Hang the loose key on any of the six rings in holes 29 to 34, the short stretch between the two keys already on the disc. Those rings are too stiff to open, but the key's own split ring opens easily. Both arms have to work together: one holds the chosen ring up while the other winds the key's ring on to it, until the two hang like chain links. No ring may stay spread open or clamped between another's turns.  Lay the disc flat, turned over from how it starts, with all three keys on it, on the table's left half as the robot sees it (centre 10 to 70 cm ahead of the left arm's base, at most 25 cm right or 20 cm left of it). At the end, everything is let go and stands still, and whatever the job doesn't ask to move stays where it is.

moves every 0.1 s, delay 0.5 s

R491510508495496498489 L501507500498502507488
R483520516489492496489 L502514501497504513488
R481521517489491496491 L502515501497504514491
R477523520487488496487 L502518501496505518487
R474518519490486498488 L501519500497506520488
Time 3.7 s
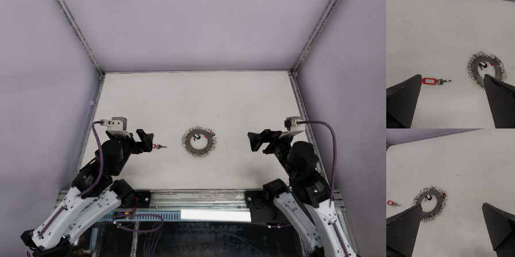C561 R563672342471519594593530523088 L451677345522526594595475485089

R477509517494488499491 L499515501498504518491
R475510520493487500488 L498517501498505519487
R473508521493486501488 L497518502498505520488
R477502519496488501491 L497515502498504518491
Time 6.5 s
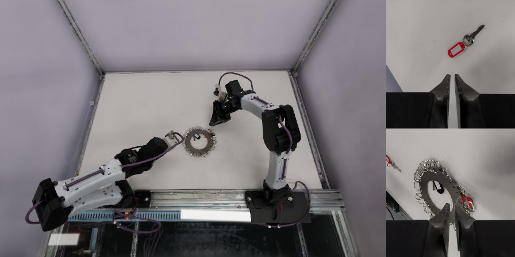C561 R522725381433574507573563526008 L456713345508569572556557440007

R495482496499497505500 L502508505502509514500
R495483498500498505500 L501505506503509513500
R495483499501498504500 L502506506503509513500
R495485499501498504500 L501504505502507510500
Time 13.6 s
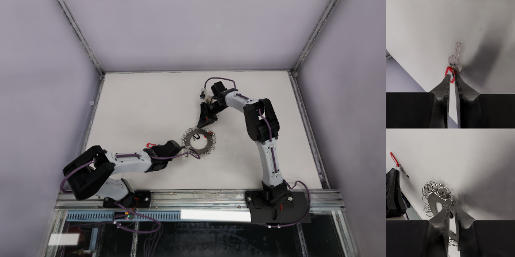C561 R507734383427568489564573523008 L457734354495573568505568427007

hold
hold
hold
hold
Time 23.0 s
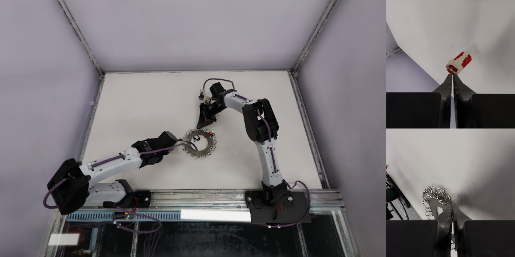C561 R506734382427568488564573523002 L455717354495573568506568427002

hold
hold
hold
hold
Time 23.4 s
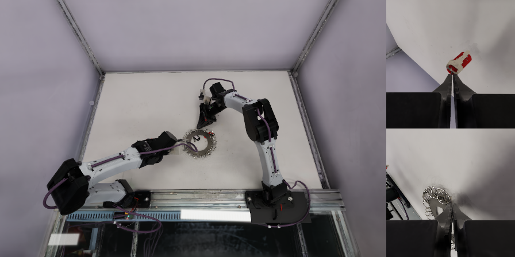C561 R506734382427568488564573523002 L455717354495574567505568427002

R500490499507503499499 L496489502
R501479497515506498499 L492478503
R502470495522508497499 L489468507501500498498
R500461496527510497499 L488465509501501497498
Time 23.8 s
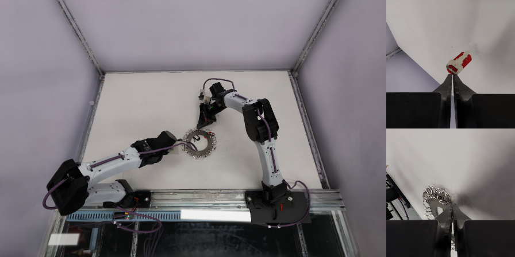C561 R506734382427568489564573523002 L455717354495574567505568426002

R496458500531510498499 L489468511501502494498
R497464501530512498499 L490472512502504491498
R500470500530513497499 L494473514503505488498
R502472500529514497499 L498473515505506486498
R503472498530514496499 L504472517506508485498
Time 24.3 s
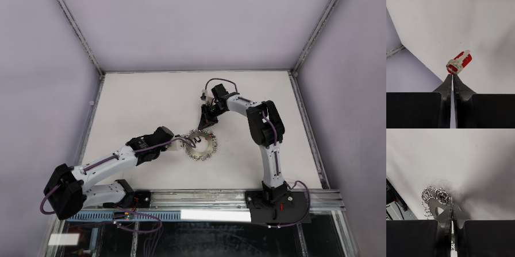C561 R507730379428570498567569527002 L453709357496572569508569428002

R502470498530514497499 L508473519507508484498
R503470497531515497499 L511472521509509483498
R504471496531516498499 L513470522511509482498
R505472495531516498499 L515470522513509482498
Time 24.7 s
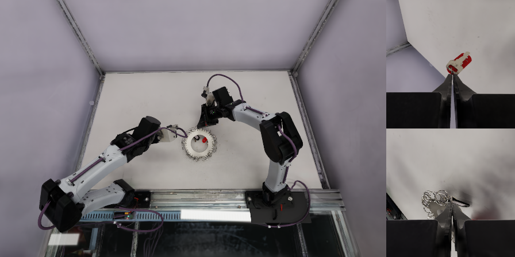C561 R506719375430568522570559540002 L448699361502569572516571431002

R506472494531517498499 L517469522514509482498
R507473493532517499499 L519469522515510482498
R509474493532518499499 L519469522516510482498
R511475492533519499499 L519470521517510482498
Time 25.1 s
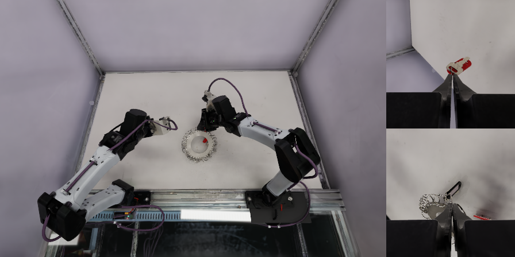C561 R506711369434562543575545548002 L446692365513565575523571434002

R512474492533519499499 L519472519517510483498
R513475491534520499499 L520477516517510483498
R515475489534520499499 L520484514515509484498
R516476488533521500499 L521489512515509484498
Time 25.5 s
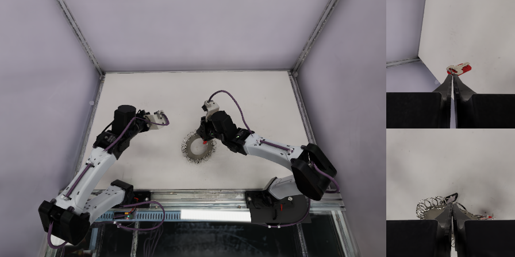C561 R505705361439549562579531553002 L447685369525555580531573440002

R518476486533522501499 L521488511515509484498
R518464494526520502499 L521487510516508484498
R518453501518518503499 L521485509517508484498
R518456508511515504499 L517487506514506487498
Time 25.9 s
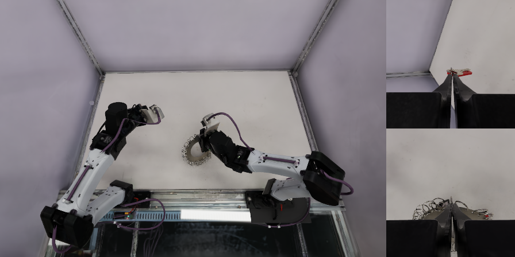C561 R505702353444531577583515554002 L449676374537538585538577449002

R507455518507506505499 L518489504514506488498
R495460526504496503499 L519489503514506488498
R490471525503493500499 L516494503512506490498
R483475527502487499499 L520495501513507490498
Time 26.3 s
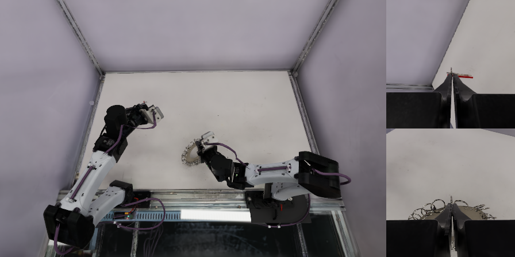C561 R505698345450510586587498550002 L453674377546523586544578456002

R475477524502481499499 L522496501514507490498
R475480519501481499499 L520499500511506491498
R472480523502479500499 L522499498510505492498
R467484523501476499499 L522496497509504492498
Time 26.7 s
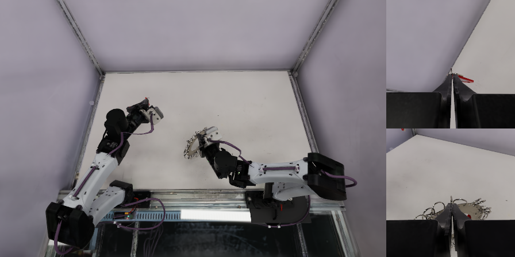C561 R506686350454503589589500546002 L456670378549508587549579465002

R471489519501480498499 L519498496507503493498
R472488521502480499499 L518504496504501495498
R473487517503480501499 L516507496502499496498
R472485519503480501499 L517509496500499497498
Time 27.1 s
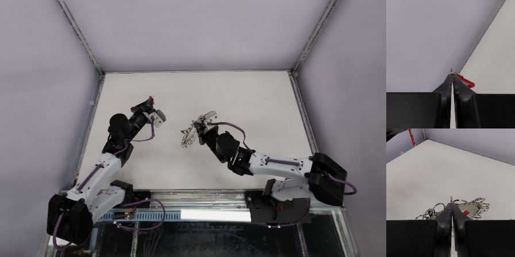C561 R503680358443502582582501557002 L461669379554496584552580471002

R480486516503486502499 L511512498499498498498
R482486513504488502499 L508513499499497498498
R484487510504489502499 L507513498499497498498
R485488514504491502499 L510513497
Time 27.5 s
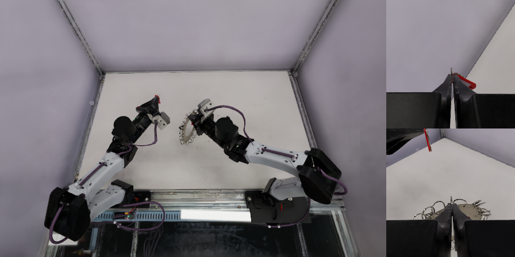C561 R496679365428506570570501572002 L468666378558487581554580474002

R489488516504493502499 L508513497
R490489515504494502499 L507514498
R490488513505495502499 L506514498
R491489514505495502499 L506514498
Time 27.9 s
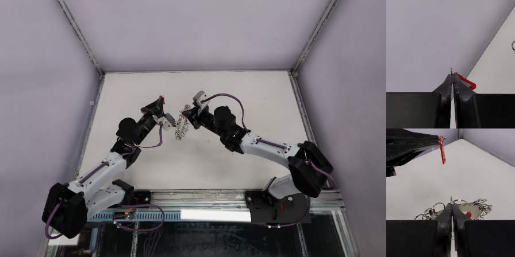C561 R490678369418506557558503582002 L472666376558486580555579474002

R492489515505496502499 L506514497
R494490514505497502499 L505513498
R495489512505499502499 L503513499
R496490509505501502499 L501513500
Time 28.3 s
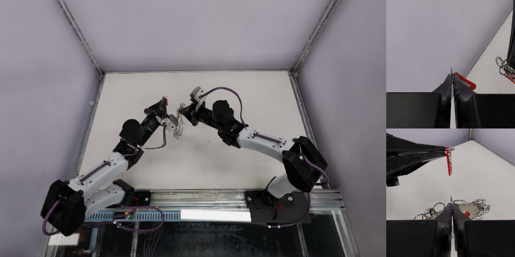C561 R487677371413506550550503587002 L475666375558486580556579474002

R497489509505502502499 L500513500
R498490510505502502499 L501513499
R498490510505502502499 L501512499
R498490509504502502499 L501511499
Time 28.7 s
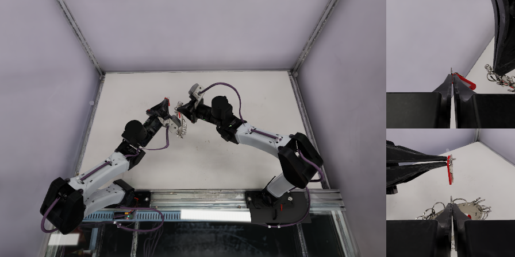C561 R485677373411506545545504589002 L477666375557485581556579474002

R500492507504502502499 L500505499
R501493505503502502499 L500500500
R501494504502502502499 L500498500
R501496503
